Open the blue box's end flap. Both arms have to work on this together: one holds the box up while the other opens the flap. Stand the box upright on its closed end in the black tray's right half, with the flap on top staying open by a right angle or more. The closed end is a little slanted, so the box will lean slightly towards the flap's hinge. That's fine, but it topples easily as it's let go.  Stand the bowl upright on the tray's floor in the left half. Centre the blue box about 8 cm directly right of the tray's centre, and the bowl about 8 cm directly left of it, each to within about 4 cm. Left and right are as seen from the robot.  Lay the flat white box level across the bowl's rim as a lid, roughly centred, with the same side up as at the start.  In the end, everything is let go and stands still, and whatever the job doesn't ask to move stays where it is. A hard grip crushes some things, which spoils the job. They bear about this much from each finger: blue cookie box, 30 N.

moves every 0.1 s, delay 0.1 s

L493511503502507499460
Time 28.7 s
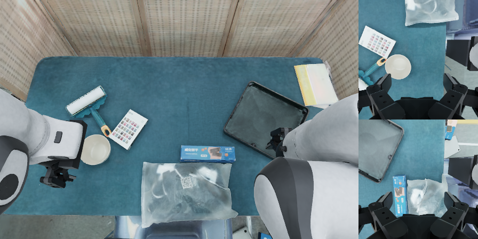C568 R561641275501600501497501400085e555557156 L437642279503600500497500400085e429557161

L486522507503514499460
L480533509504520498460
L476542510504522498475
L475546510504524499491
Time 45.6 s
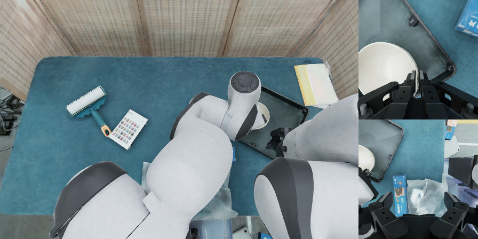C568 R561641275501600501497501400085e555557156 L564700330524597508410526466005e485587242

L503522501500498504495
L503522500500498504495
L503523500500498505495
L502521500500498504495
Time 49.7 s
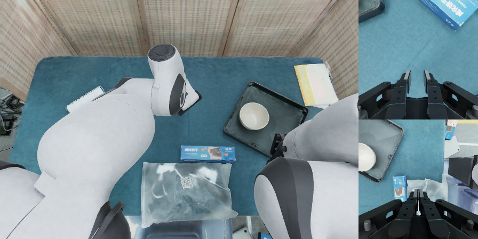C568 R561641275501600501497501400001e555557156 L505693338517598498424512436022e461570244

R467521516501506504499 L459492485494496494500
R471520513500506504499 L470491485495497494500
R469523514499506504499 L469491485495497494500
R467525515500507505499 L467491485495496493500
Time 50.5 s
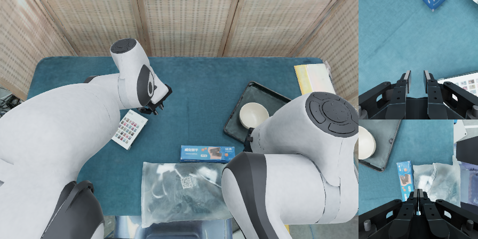C568 R546650282495600504487503401001e555553165 L481694339519598491432507427022e453568246

R463525517500508506499 L463491487495495493500
R471521513500506504499 L473491487496496493500
R470523513499507504499 L471493488496496493500
R467523515500508505499 L470495489497496493500
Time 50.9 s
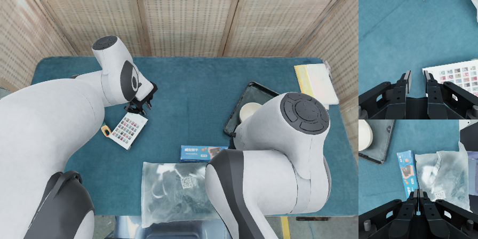C568 R538656286491599505481504402001e555551171 L470695339519597488437503423022e450568247

R462525518500508506499 L466497489496496493500
R459527519500508506499 L462502491496495493500
R457528520499509506499 L460506492496495493500
R457528521499509506499 L461511494497495493500
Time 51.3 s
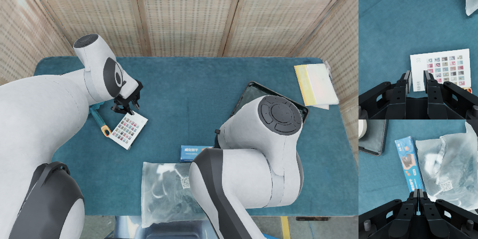C568 R528662290487599508475504403001e554550179 L457695339521597486442500419022e446568248

R457527523499509506499 L463517495497496493500
R458527523499509506499 L465521497497496493500
R458527523500509506499 L467523499497496493500
R468521517499506505499 L480516501498498494500
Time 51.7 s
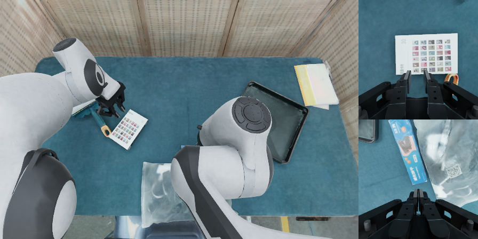C568 R517669296483598510467504406001e552549190 L443700337523596483447498415022e442570251

R467522517499506505499 L493509502500499494500e492507509
R465522519500508505499 L504502502501500494500e495503504
R461523520500509506499 L510498502501501494500
R457527521500509506499 L510497501501501494500
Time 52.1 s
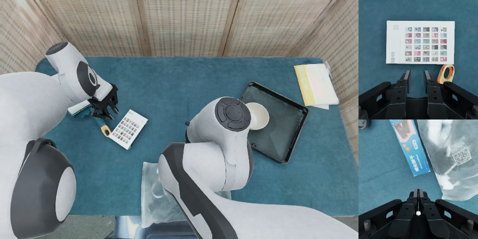C568 R508674300480597512461504408001e550549200 L437704338523596482449496414022e440573254

R455529521499508507499 L509497500501501494500
R456529522499508506499 L507498500501501494500
R456530523499508506499 L504498499501501496500
R456530523499507505499 L502499499
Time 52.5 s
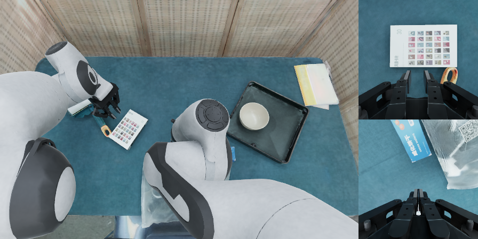C568 R497681305476596515455503411001e547552211 L439703338526595482448499415022e440573254

R457530522500506505499
R457530522500505504499 L501499499
R458531522500504503499
R461529522499503502499
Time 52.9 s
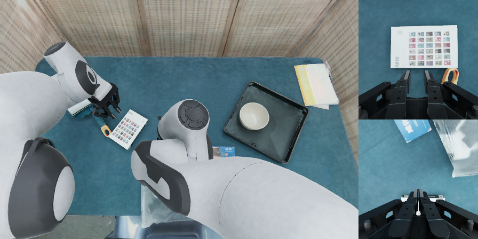C568 R485688310473595517450501413001e543556223 L439703338528594483447500415022e440573254

R471523518
R477521518
R481518516
R483516515
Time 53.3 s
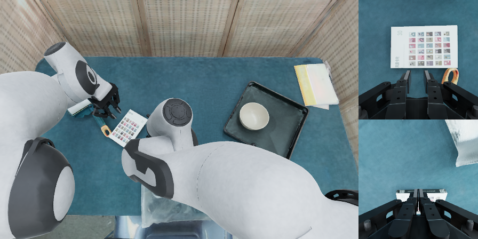C568 R477694314471594516449499414001e539561232 L439703338528594483447500415022e440573254

R483515513
R485514511
R487513510
R489512509
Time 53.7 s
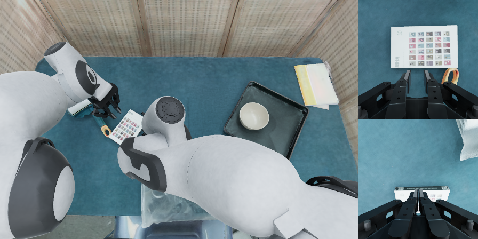C568 R472696316471594516449499414001e537564235 L439703338528594483447500415022e440573254

R490511509
R491511509
R491510508
R493509507
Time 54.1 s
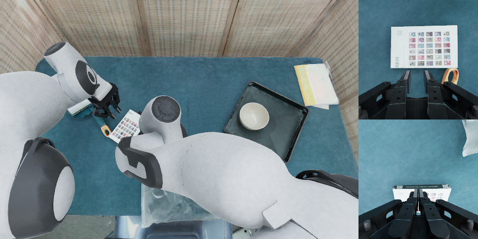C568 R470698317471594516449499414001e535566237 L439703338528594483447500415022e440573254

R495508506
R497507505
R498506505
R498505504
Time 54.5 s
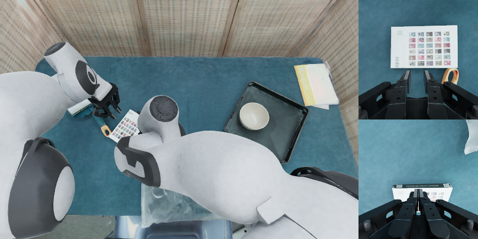C568 R469699318471595516449499414001e534567238 L439703338528594483447500415022e440573254

R498504502
R499502501
hold
hold
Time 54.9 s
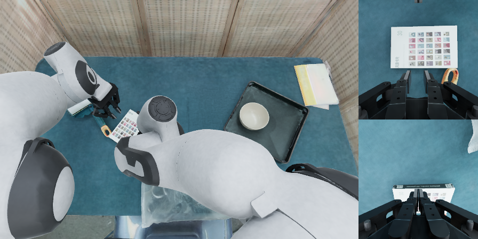C568 R468701319472595516448499414001e533568239 L439703338528594483447500415022e440573254

R501498500
R501498499
R501498499
R501499499
R501499499
R501499499
R501499499
R501499499
R501499499
R501499499
R501499499
R501499499
R501499499
R501499499
R501499499
R501499499
R499510501 L500511501500500500540
R498519502 L499519502500500500540
R497526504 L499526504500500500540
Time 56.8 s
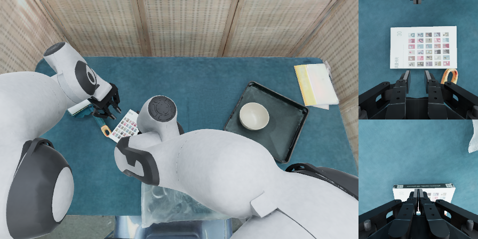C568 R468701319472595516448499414001e533568239 L439703337528594482447500415030e440573254

R496530505 L499529506500500500533
R495530506 L500530507500499500520
R493527508 L501528508500499500507
R493523509 L502524510
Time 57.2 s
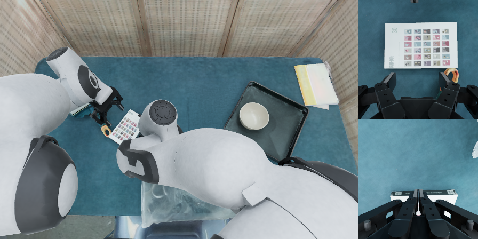C568 R469706319473595516448499415001e532571242 L438708336527595482448499415070e440574256

R492519509 L502521511
R493518508 L502519512
R493517508 L502518512
R493518507 L502519512
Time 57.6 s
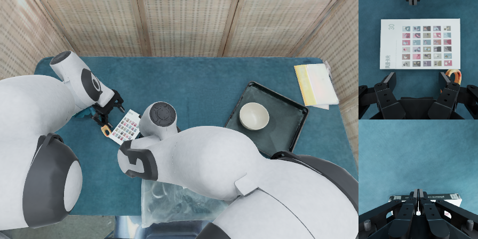C568 R469710319472595516448499415001e531573244 L438712336527595482448498415070e441576257

R493515507 L502517512
R494513507 L502515512
R494510506 L502513512
R494509506 L502511512
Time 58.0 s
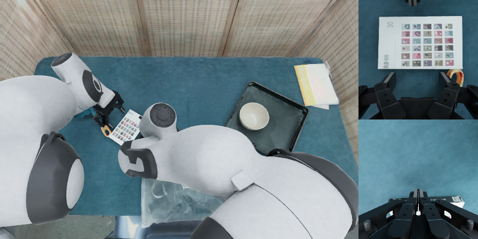C568 R469712320472595516447499415001e531575246 L438713336527595482448498415070e441577259

R494508506 L501510510
R494508506 L501507507
R495508505 L500504504
R497506504
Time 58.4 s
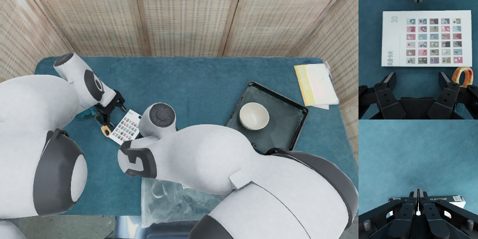C568 R468713320472595516448499415001e530576246 L439716339528594482448499415070e440580261

R499504503 L500498500
L501497499
L500497498
R500497499 L500497497
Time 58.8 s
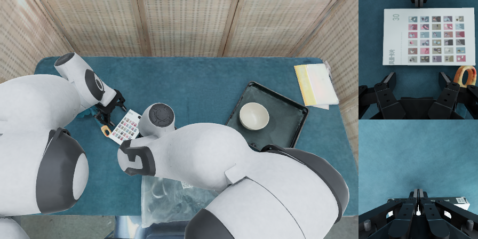C568 R467715321472595516449499414001e530577248 L439717339527595482448499415070e440581261

R500497498 L500497497
R501498498 L500497497
R501498498 L500497497
R502498499 L500497497
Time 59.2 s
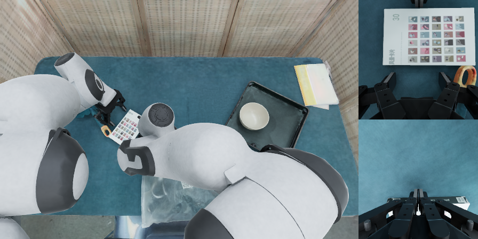C568 R467715321472595516449500414001e529577248 L439717339527595482448499415070e440580261

R502498498 L500497497
R501498498 L500497497
R501498498 L500497497
R501498498 L500497497
R501498498 L500498497
R501498498 L500499497
R501498498 L500499498
R501499498
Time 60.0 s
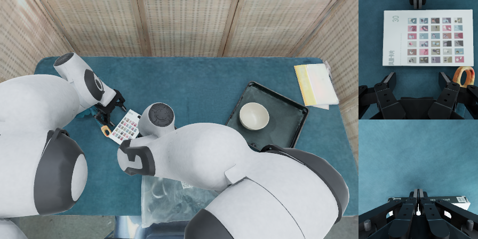C568 R467715322472595517449500414001e529577248 L439716339528594482448499415070e440580261

R501499497
R501500498
hold
hold
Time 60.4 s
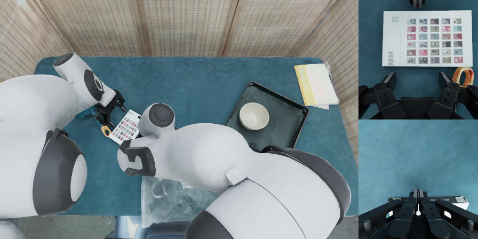C568 R467714321472595517449500414001e530577247 L439716339528594482448499415070e440580261

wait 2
R496500502 L504501498
R492500505 L508501496
R488500507 L511501494
R487500509 L513500494
R486501510 L513500494
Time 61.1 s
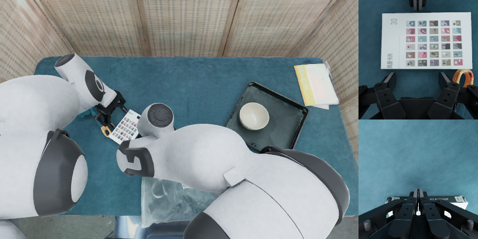C568 R466714321472595517449500414001e529577247 L440716338528594482448499415070e441579260

R487502510 L512499495
R485502512 L513499494
R482502513 L516499493
R482502513 L516499492
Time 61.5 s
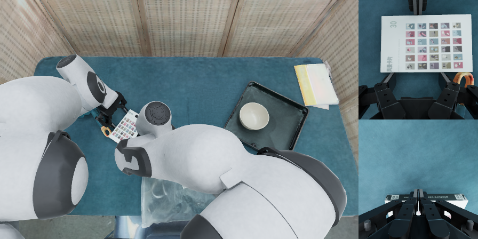C568 R465714321473595516449500414001e528577247 L441716337527595483447499415070e441579260

R482502513 L516499492
R482502513 L516499492
R482502513502502502499 L516499492
R483502513502502502499 L516500492
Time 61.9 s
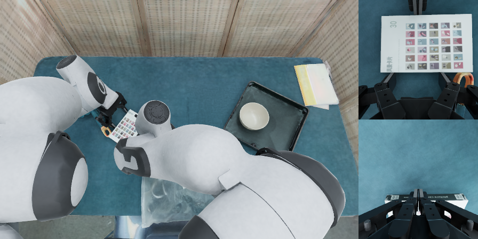C568 R465714321474595515449500414001e527577246 L441716337527595483447500415070e441578260

R483502513502502502499 L517500492
R483502513502501502499 L517500492
R483502513502501502499 L517500492
R483502513501501502499 L517500492
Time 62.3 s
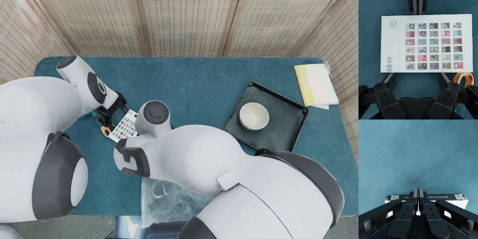C568 R465714321474595515449500414001e527577246 L441716337527595483447500415070e441578259

R483493513501501502499 L518492492
R483484513501501502499 L519484492
R486474514502501503499 L523476492
R488464513502501503499 L526470491
R492458512502501503499 L530466489497499499500
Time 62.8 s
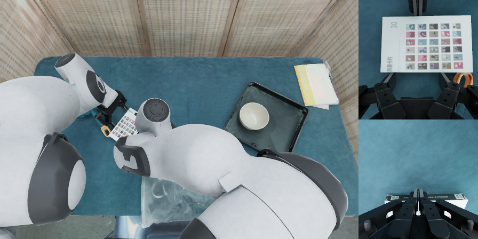C568 R466711323474595515449500414001e528576245 L441713338527595485447502415070e441577258

R496454509502501503499 L533466486496499499500
R500452508502501503499 L536466485495499500500
R502451507502500503499 L538466484494499500500
R496463507502500503499 L533477483494499501500
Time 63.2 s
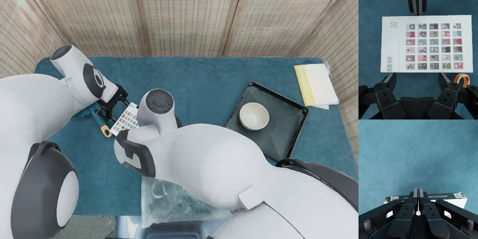C568 R470701324475596515448500415001e531570240 L445703340529595488447505415070e442572253

R490474507502499503499 L526487483494499501500
R484486507503499503499 L520495483494499502500
R481493507503499503499 L517500483493499502500
R480496508502499503499 L516500484493499502500
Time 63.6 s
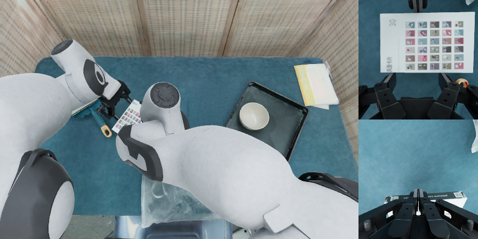C568 R473694323475596515447499415001e534565236 L449698339529595488448505415070e442569251

R480496509503499503499 L516499485494500502500
R480495509503499503499 L516499486494500502500
R480495509503499503499 L516499486494500502500
R494490510503499503499 L530492487494500502500
R507485511503499503499 L543486488494499502500
R507485512503499503499 L542485488494499502500
R515483513503497504499 L550483489494498501500
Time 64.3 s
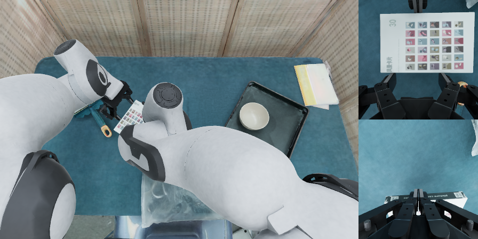C568 R476694323475596515447500415001e536565235 L452698339529595487448504415070e443569250

R519482513503495504499 L554483489494497501500
R511485513503496504499 L547486489494497501500
R516487513502494503499 L551488489494496501500
R519488514502493503499 L554490489494494501500
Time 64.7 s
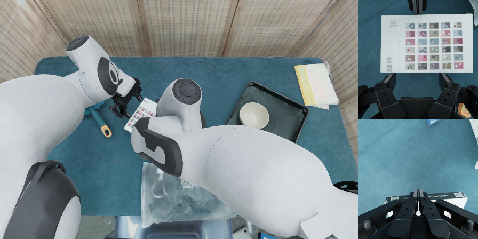C568 R486691324475596514450499414001e541562234 L461694339529595488450504413070e446568248

R515489514502493503499 L550493489495494501500
R519490515503491504499 L554494491495492500500
R522490517503490504499 L557496492496491500500
R519491516503490503499 L554497492497491500500
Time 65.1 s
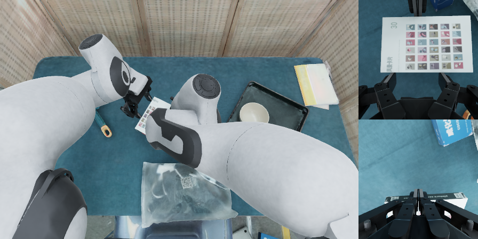C568 R497691325473596512456499410001e545561233 L471692339529595488456502410070e448567246

R523491517503490503499 L558498493497490499500
R525491517503489503499 L561498494497489499500
R520491516503490503499 L556498494497489499500
R522491517502490503499 L559499495497489499500
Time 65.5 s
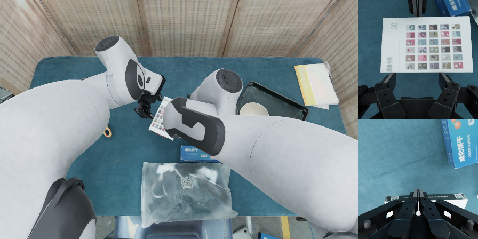C568 R510691327472596509465499406001e550560233 L483691338529595490464501407070e452567245

R524491517502489503499 L561499496498488498500
R519491517502490503499 L556500498498489498500
R521491518502490504499 L559500499498488498500
R523492519501489504499 L561501500498487499500
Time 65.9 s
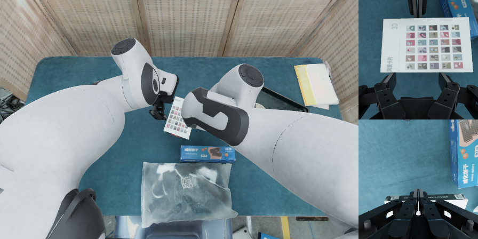C568 R522691329471596507474499403001e554560233 L494691337531595492472501404070e455567244

R519493518501490503499 L557502501498488499500
R522494519501489503499 L561503503499488499500
R524496519501489503499 L563505504499488499500
R520497518501489503499 L559507505499489499500
